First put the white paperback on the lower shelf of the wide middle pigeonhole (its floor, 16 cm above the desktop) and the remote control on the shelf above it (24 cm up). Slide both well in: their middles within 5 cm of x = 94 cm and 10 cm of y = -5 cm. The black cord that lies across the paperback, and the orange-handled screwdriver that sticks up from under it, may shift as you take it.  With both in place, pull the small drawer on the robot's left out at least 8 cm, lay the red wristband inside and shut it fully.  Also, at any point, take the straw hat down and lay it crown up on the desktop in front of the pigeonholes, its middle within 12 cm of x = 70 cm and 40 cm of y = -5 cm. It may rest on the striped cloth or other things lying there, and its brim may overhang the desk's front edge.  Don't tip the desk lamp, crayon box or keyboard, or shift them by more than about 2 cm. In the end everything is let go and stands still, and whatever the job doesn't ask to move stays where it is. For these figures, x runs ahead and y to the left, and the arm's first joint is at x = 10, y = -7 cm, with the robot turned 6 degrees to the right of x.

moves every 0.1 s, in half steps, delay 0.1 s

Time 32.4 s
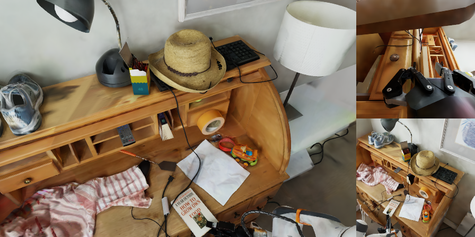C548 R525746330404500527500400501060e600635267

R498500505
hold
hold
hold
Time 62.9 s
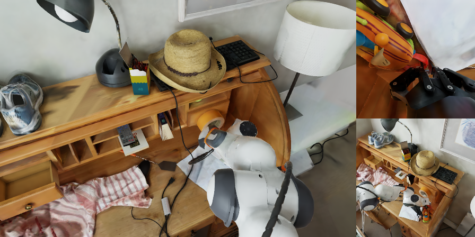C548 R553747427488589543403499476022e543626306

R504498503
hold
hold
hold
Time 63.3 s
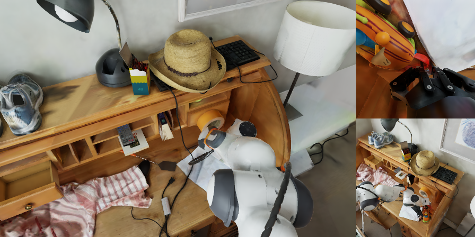C548 R554747427489589544403500475022e542626306

R499500498500500500478
R499500498498500501478
R498500496498500501482
R498500496498500501491
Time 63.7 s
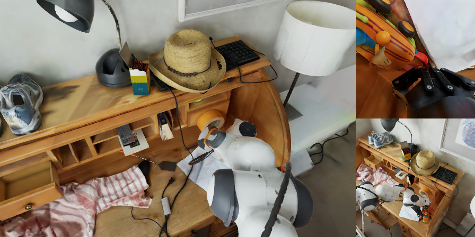C548 R554747427489589544403501475009e542626306

R498500496498500501492
R498500496498500501492
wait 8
R501470490
R505442484
R508418473
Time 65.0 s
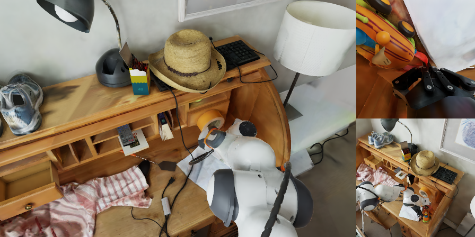C548 R554746427489589544403500476008e542625305

R505404459
R498402421496500500492
R494406387493500499492
R486416353490500499492
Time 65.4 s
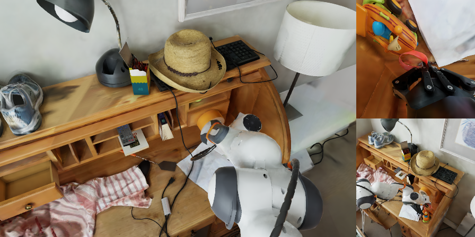C548 R555734424490589544403501475008e542616301

R483420330488500499492
R477424319488500499492
R476424317490500499492
R461424328490500499492
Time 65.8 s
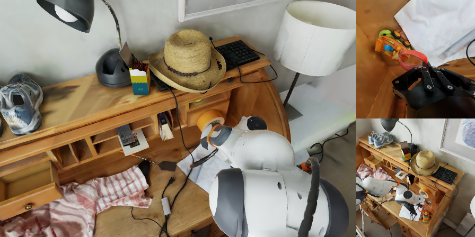C548 R553725405490592538403500475008e540599290

R449426339492500498492
R425428361494500497492
R406432378494500497492
R384438399494498497492
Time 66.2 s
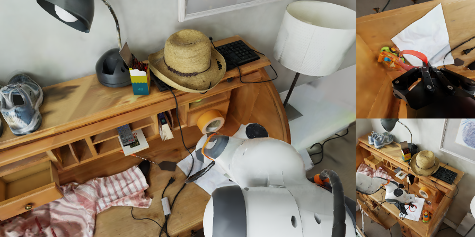C548 R546716385491594533403499476008e535586276

R370442416
R361444432497500499492
R357446441
R358448448499500498492
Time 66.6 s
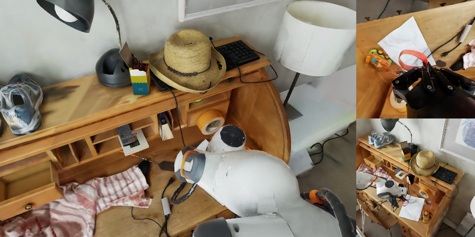C548 R526709374492595529403500475008e528579264

R357448450499500498492
R356448453497500499492
R354448457
R353448459498498501492
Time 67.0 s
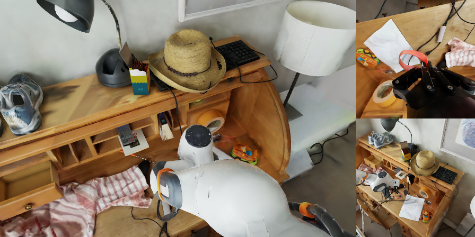C548 R504704367493596527403500476008e525576256

R351450460
R349450466
R348452471500496500492
R345454475
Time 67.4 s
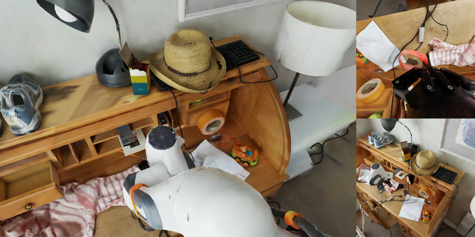C548 R481698360493596525403500475008e522575252

R344456480502494499492
R340460482503494501492
R338464486504492503492
R332472489504490503492
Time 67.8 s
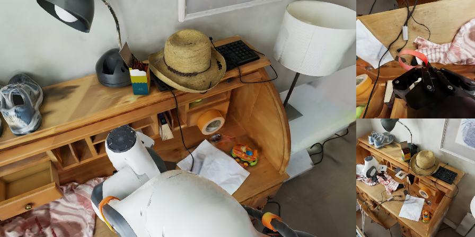C548 R459692355493596526404501474008e519575251

R330478492505490504492
R326482494505488504492
R324484495505488504492
R322486494507486505492
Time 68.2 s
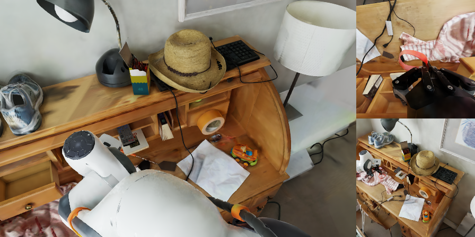C548 R436688351492596528405501469008e514577253

R320486495507486505492
R317486495507486505492
R317486495506486506492
R315486494506486506492
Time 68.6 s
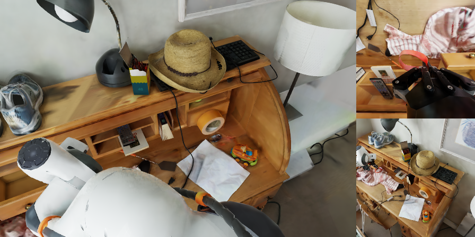C548 R413686348489594532407501463008e506581259

R315488494507486508492
R312488493507486508492e407568542
R311488491506486506492e402574537
R312488493507486505492
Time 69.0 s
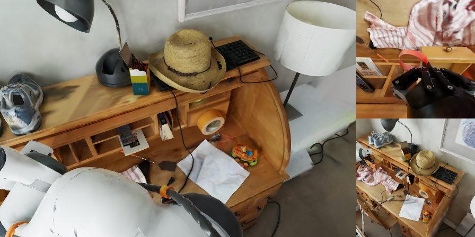C548 R389683345484592535409501458008e496587264

R310488494507486505492
R360494501505488504492
R407500509503492505492
R449502514
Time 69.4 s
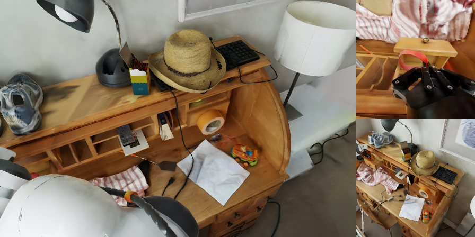C548 R368682342481591537412501452008e485596267

R472500515
R477498508
R479496503
R481498499
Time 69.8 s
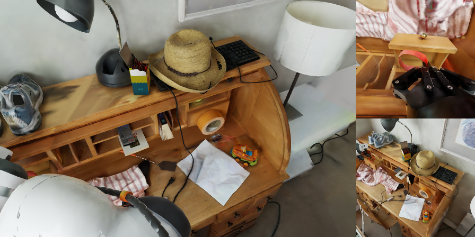C548 R365682344480591538412501452008e482599268

R486500496
R491502496
R495502496
hold
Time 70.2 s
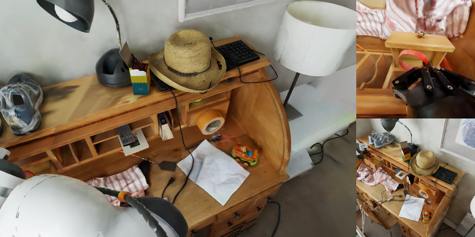C548 R363682344479590537413500452008e481600268

hold
hold
hold
hold
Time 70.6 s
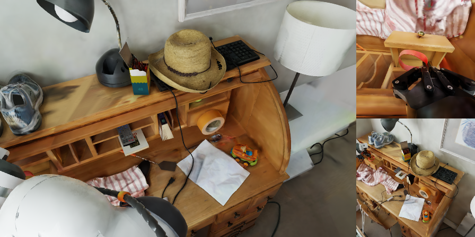C548 R362682344479590537413500451008e481601269

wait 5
R494516519
R486534537
R483554544
R480570543
R479576532
R479576525
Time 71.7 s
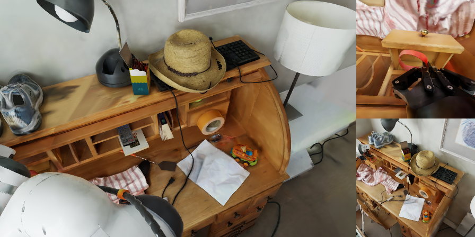C548 R362689348480591536413500451008e479605272

R479568520
R480564518
R482552517506500503493
R483542514506500503493
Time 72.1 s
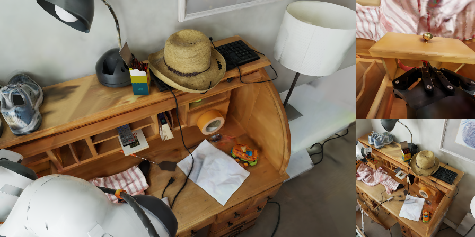C548 R362700349481592534413500451008e476610274

R483524511506500503493
R483510511507500505493
R483502511509500504493
R485500510509500504493
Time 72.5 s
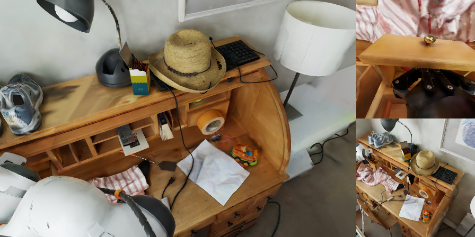C548 R361704350481592533413500451008e475612275

R484500509509502504493
R486500508507502505493
R488502507506502503493
R493502504
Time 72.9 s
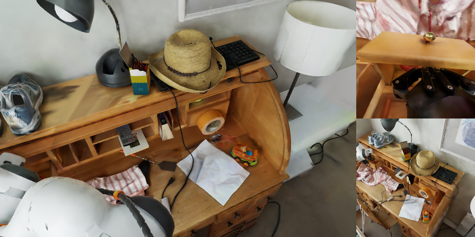C548 R360704350480591536413500450008e475613275

R495502503
hold
hold
hold
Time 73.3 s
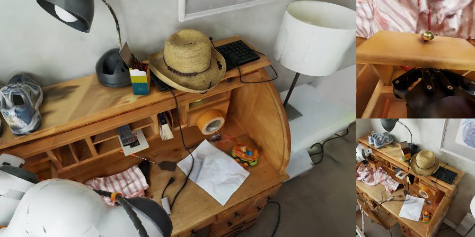C548 R359704351480591537413501451008e474613274

R503500501498500501515
R502500499498500501515
R502500499498500501514
hold
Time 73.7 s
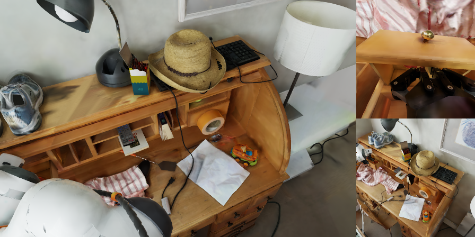C548 R359704351479590537413500451020e474613275

hold
hold
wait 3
R503502496
R502502495
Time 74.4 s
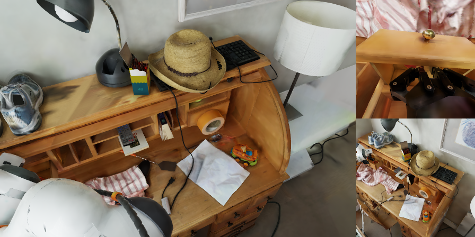C548 R359704351479590537413500451023e474613275

R502474492
R503446489
R507422487
R511404487
R527406479499500494500
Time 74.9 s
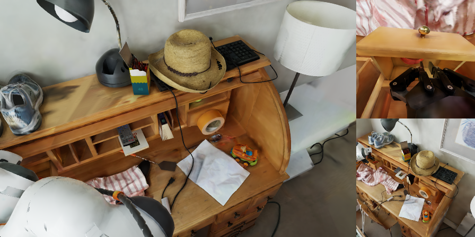C548 R358698351477590537413497452023e475611274

R541412471500498491500
R568432449499498489500
R593450432499496489500
R587472439497498490500
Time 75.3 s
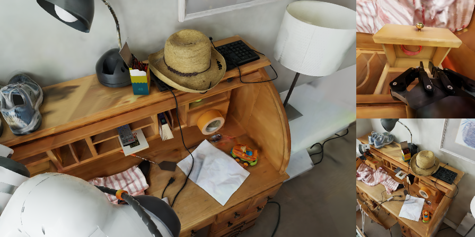C548 R359686348476589538412497452023e479605271

R571484455498498492500
R551492472
R533498482
R523498488
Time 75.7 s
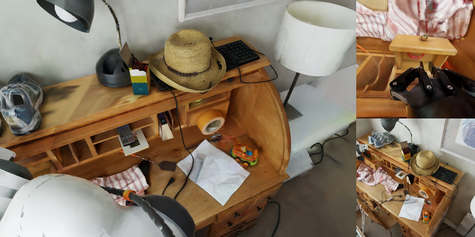C548 R366683343479590537413500451023e484597268

R518496490
R515494494
R512492496
R505494497
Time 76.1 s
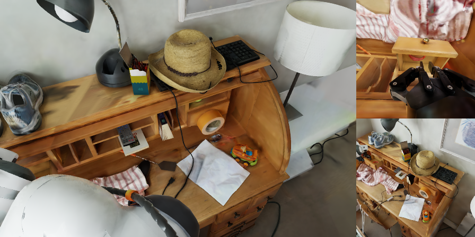C548 R369683342479591537413500451023e485595267

hold
hold
R496502502
R496502502
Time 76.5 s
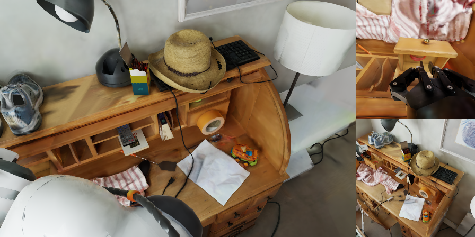C548 R370682341479591537413500451023e487594266

R496502502
R496502502
R496502502
R496502502
R496502502
R496502502
R535504476503490501485
R576506452504480503485
R596526441505478502482
R606540440506480499491
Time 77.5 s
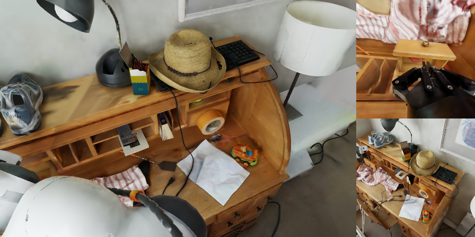C548 R372684339475590536415498447008e489592265

R584566457505486497493
R557590471505490497500
R525578505509494500500
R501560531511498503500
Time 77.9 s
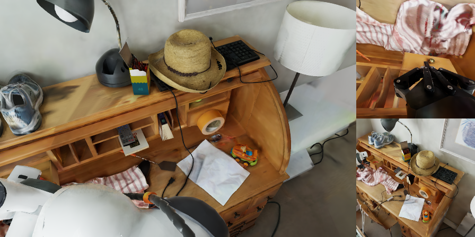C548 R382694333473589535419499441000e494588263

R479532554513500507500
R465514569515500508500
R454502579518500508500
R447498586519500510500
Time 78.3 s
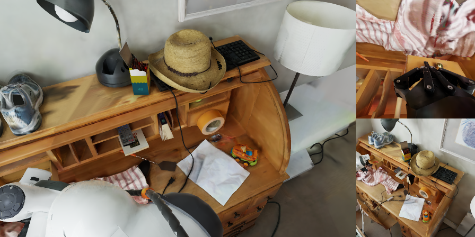C548 R382700339470587539419499441000e491591266

R445498587519500510500
R447500586516500509500
R449500582515500508500
R451500577515500506500
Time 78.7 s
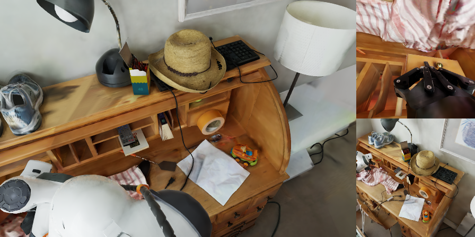C548 R378700349466583544419498441000e488596270

R455500568514500504500
R458500561511500503500
R461500553510500501500
R463500550507500501500
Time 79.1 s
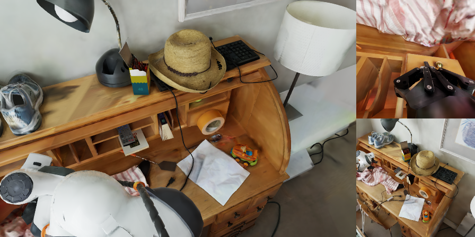C548 R374700357464580547419498441000e485600273

R471500539506498499500
R480500529505498497500
R486500524505498497500
R490500519504498495500
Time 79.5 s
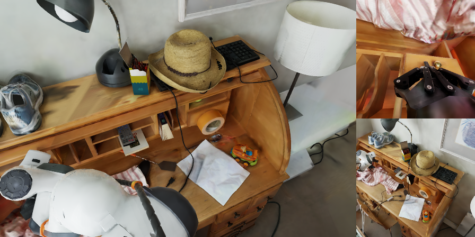C548 R371700360463579548419498442000e483603275

R491500516504498495500
R492500515504498495500
R493502513
R495500512
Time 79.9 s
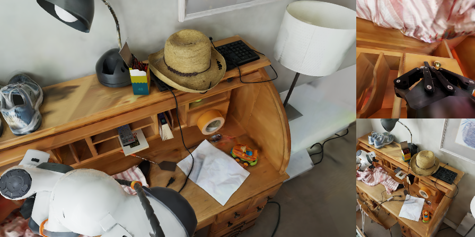C548 R370700361463579549419498441000e483604275

R496500514
R496498514
R496498514
R496498514
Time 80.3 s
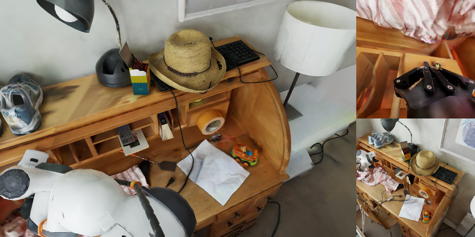C548 R370700361464580549420500441000e483604275

R496498514
R496498514
R498496513
R498496513
R519494481
R542490448
R574478435500504500500
R603464421495506503500
R637442437488512504514
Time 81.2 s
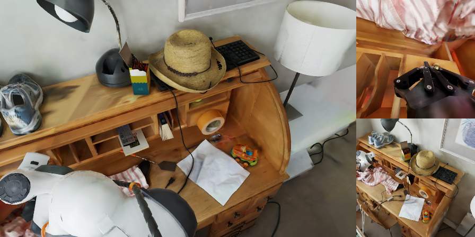C548 R373700358464579550420501440000e484601273

R661428453485514506505
R678422467481516506506
R683422471481514506500
R682424470481514503507
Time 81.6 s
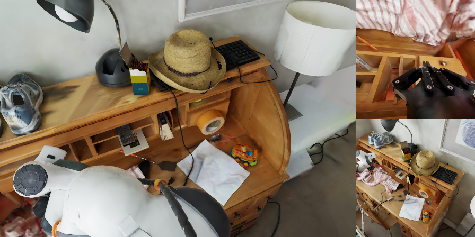C548 R390691358466581547416496446008e495590268

R676428468481514503500
R675430466483514502507
R675434466482514501500
R676434468483514498506
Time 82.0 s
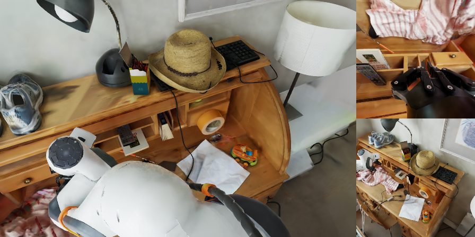C548 R412679361466584542412487454016e509580261

R675434471483514498500
R674434476484516500507
R669436481483518502500
R669440488484520504507
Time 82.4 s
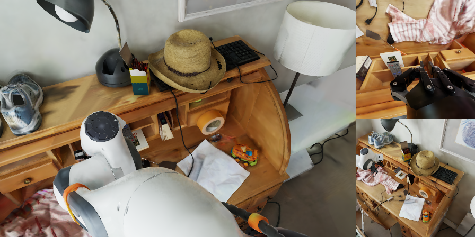C548 R435668363467587537410482461023e518575249

R667442493483522507500
R663444498483524511505
R658446503484526513500
R655448509484530518500
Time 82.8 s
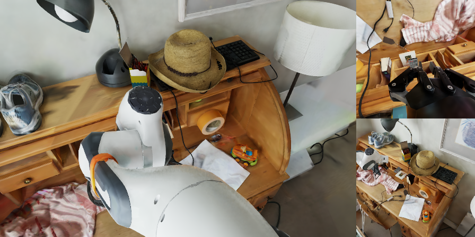C548 R458658367467588534407476472030e523572240

R649448515484530520500
R645446524483532523500
R642446530484534525500
R638448537486536528500
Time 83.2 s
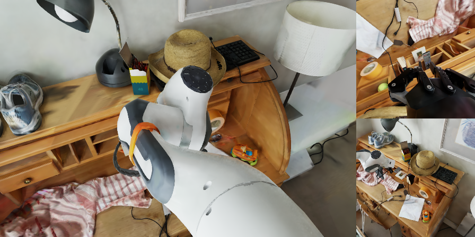C548 R480649373464587533407465489031e527572237

R634450541485538531500
R632454547484540534500
R633456553484540534500
R633460560484542534500
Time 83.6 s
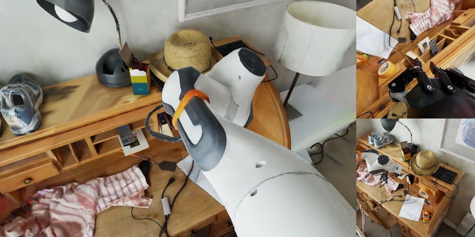C548 R501640380457583536413452507031e530572239

R632462563481542533500
R627464566481542533500
R621464568481542533500
R611472574482538530500
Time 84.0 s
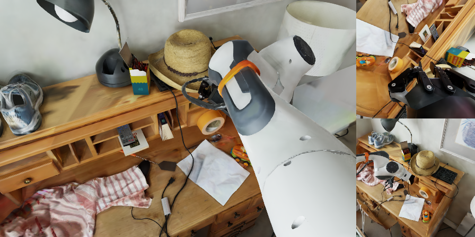C548 R522633390452578540424440525031e533573246

R601478582483534527500
R585492597485528522500
R572504611484522518500
R558518623486516512500
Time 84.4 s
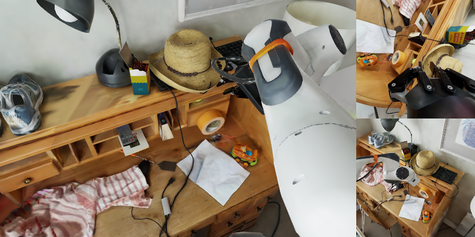C548 R536628401449574544436433537031e535577258

R548526631489512508500
R535524597490510507500
R523516560491508505500
R514506526491508505500
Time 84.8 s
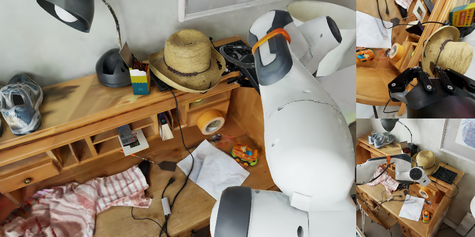C548 R542632418448573544438432540031e537585274

R510494506494508506500
R510490497494508506500
R510494493492508507500
R510498493494508506500
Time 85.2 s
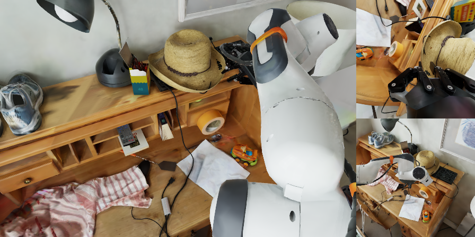C548 R542632421448574544439433541031e538588278

R506502494496506505500
R503504496
R498504496
R498504496
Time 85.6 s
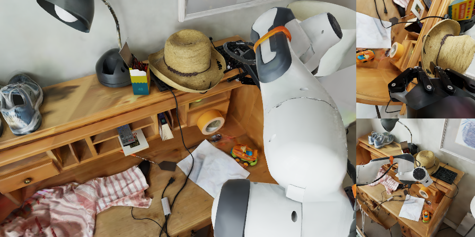C548 R544631420448573543441432544031e538588278

R498504496
R498504496
R498504496
hold
hold
